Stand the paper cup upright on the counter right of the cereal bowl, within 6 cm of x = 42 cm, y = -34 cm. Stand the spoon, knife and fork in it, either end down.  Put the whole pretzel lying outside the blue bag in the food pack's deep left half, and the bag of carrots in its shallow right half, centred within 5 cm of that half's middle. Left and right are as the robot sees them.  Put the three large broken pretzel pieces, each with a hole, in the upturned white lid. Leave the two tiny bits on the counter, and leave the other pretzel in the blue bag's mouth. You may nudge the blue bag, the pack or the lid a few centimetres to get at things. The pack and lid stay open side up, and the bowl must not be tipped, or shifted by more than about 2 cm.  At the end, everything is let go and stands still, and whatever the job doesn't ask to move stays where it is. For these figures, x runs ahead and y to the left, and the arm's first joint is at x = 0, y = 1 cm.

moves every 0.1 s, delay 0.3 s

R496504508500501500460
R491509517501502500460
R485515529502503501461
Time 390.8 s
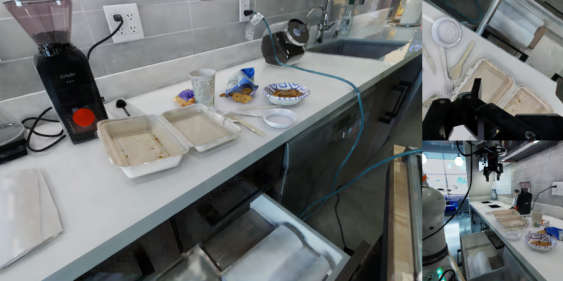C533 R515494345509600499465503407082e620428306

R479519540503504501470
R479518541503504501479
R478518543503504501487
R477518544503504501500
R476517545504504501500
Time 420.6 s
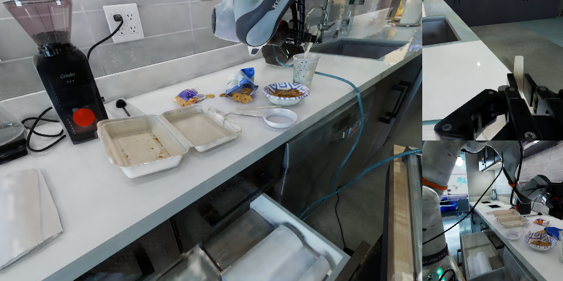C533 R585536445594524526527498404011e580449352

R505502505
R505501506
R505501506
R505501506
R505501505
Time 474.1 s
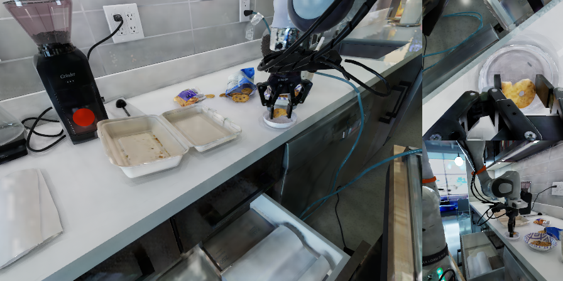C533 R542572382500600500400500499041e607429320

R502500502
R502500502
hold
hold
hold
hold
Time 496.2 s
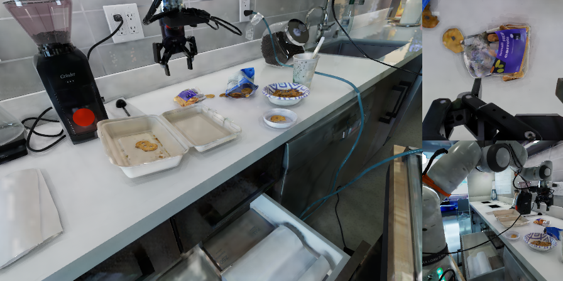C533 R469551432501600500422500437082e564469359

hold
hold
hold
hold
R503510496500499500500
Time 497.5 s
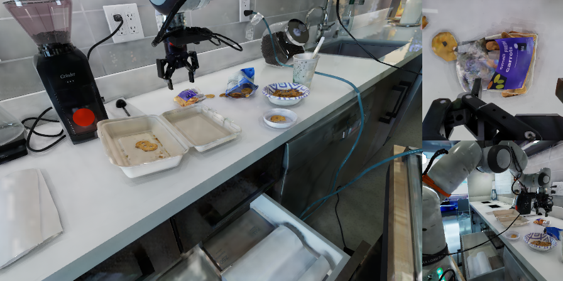C533 R470565429501600500425501433082e564471360

R505521501500500501460
R504511502501500501460
R504504502501500501460
R504501502501500501460
R505501501501500501460
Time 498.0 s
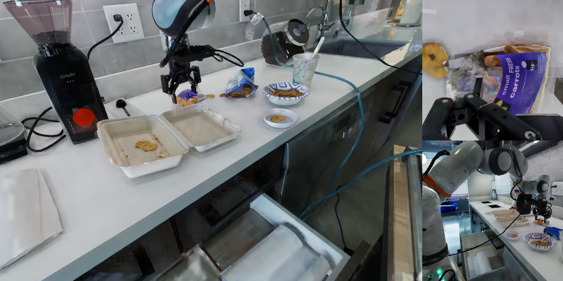C533 R471575428501600499426500433071e564472361

R505502501501500501460
R505502500500500500460
R506502500500500500460
R506502499
R505502499
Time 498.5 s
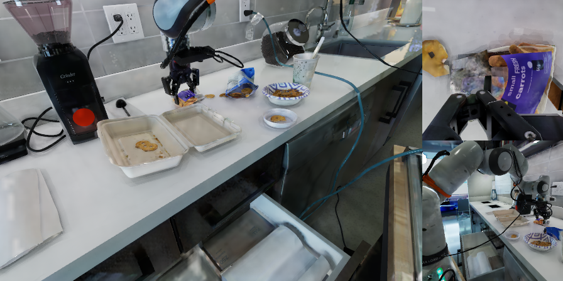C533 R470575428500600500426500433061e564472361

R504502498
R502502498
R499494499
R497487501
R496473502
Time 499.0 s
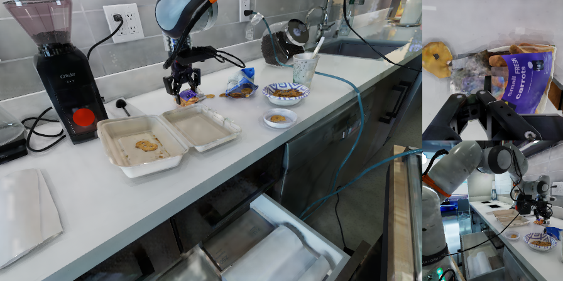C533 R472575429500600501426500433061e565471361

R495459503
R494449501
R493444500
R493456498
R493470497
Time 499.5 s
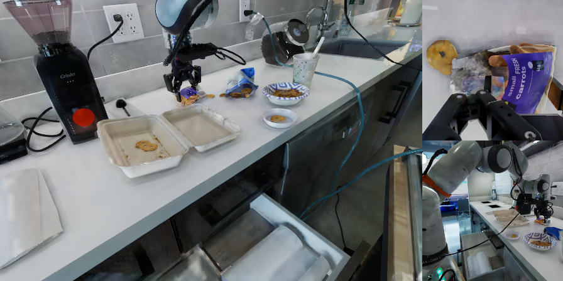C533 R472568430500600502426501433061e566469360

R493483496
R493489496
R492490497
R492490498
R491492500
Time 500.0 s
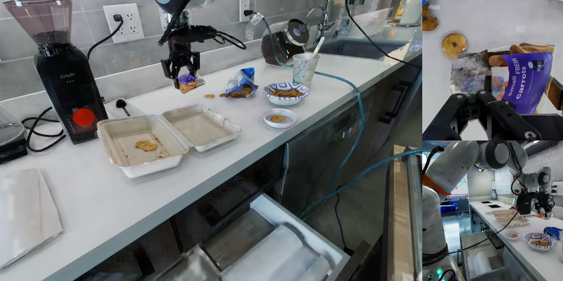C533 R472561430500600501426501433061e566467359

R493495501
R495499502
R497502502
R499503502
R500502501
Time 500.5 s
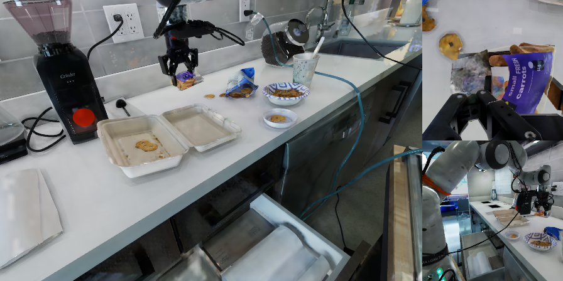C533 R471558429500600500426500433060e566467359

hold
hold
R501498500
hold
hold
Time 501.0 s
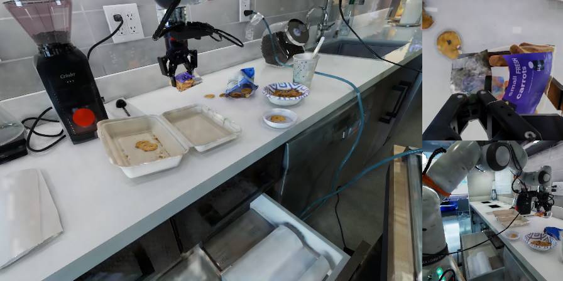C533 R470559430500600500426500433060e566468359

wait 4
R504499490500493500490
R507499481500486500490
R511499472500479500490
R514499467501476500490
R516499466502474500490
R518499466503473500490
R520499467503473500490
R521500468503473501490
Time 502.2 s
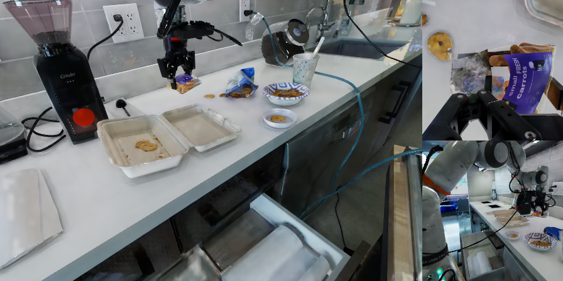C533 R471559419500600497446498416060e568462357

R521500469504472501490
R521500470504472501490
R520500469504472501490
R519499469504473501490
R519499470504473501490
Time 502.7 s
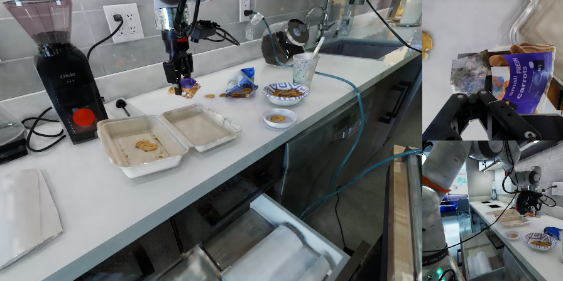C533 R475559408501600497474497404060e573455353

R519499470504473502490
R519499471504472502490
R519499471504472502490
R518499472504472502490
R517499472504473502490
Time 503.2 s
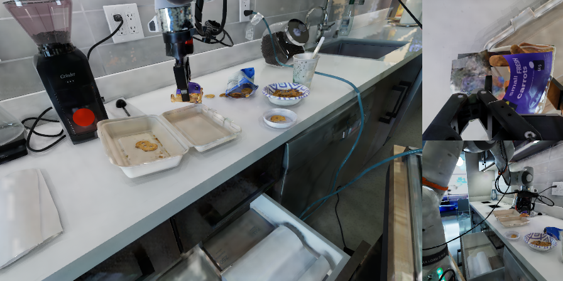C533 R479559393501600496511496401060e578447347

R517501472504473502490
R517502471504473502490
R515510476504479502490
R513515482504485502490
R511517489504491503490
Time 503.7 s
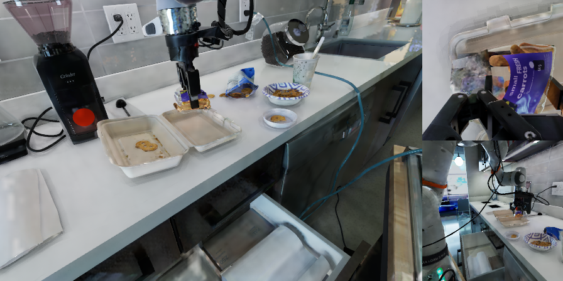C533 R483559382502600496541496409059e581443343

R508517494504494503490
R505510499504496503490
R503508501504497502490
R501506502504498503490
R501507501504499503490
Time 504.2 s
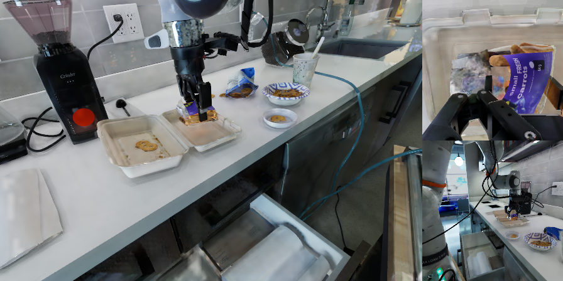C533 R487565374502600497552496415059e583441341

R500508501503499503490
R500509500503499502490
R499509501503499502490
R498507502503499502490
R497506502503500503490
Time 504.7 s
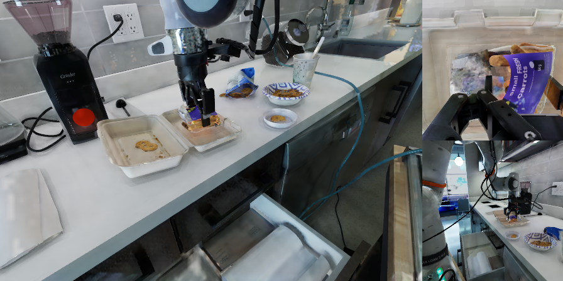C533 R488568373502600497553496415059e583441341

R496504503503500503490
R495504503503500503490
R495503504503500503490
R495503504503500503490
R497503503503500502490
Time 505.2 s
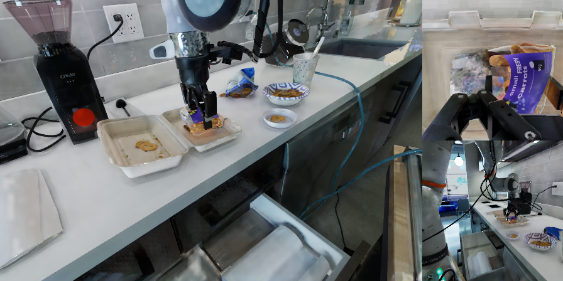C533 R489569373502600497553496415059e583441341

R498502502
hold
hold
hold
hold
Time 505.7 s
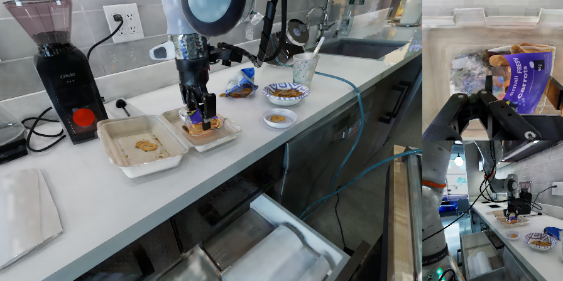C533 R488569374500600500554500416059e583441341

hold
R500500500500500500519
R500500500500500500519
R500500500500500500519
R500500500500500500513
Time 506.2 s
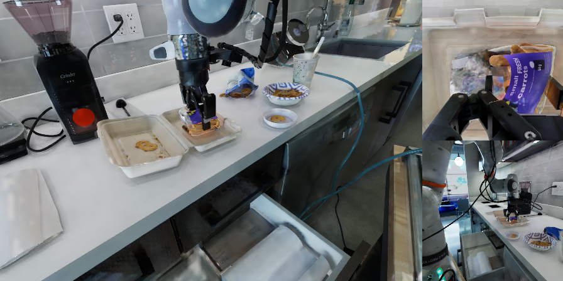C533 R487569374500600500553500415059e583441341

R500500500500500500505
hold
hold
hold
hold
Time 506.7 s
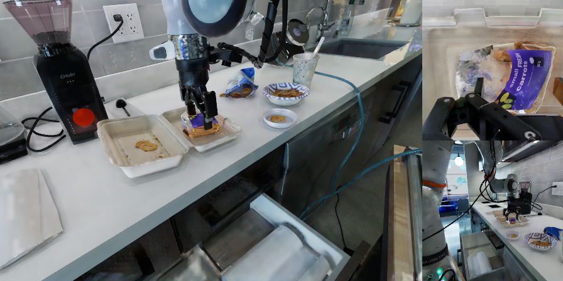C533 R487569374500600500553500416078e583441340

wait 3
R500488500
R500476500
R500456503500502500483
R502439505499503499483
R505447517498510498486
R507462529497515498495
R508481529497515498500
R508495534496518498500
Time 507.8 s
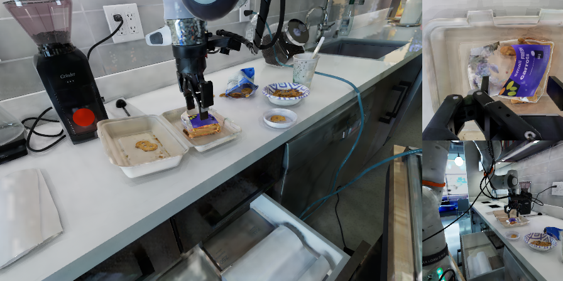C533 R486558377498600503550503414061e585439338

R505502536495520499500
R502503530495517499500
R501504533495518499500
R500504536495520499500
R500503531495518499500
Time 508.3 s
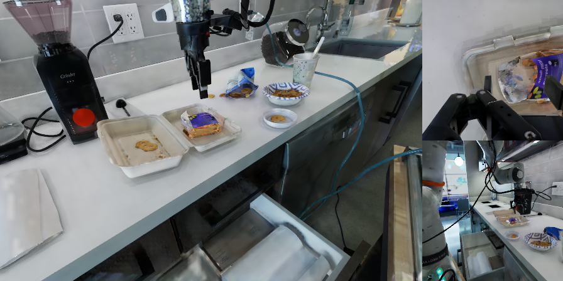C533 R489554392498600504529504404061e586439339

R500503535495519499500
R500503537495520499500
R499503531495517499500
R499503535495518499500
R499504537495520499500
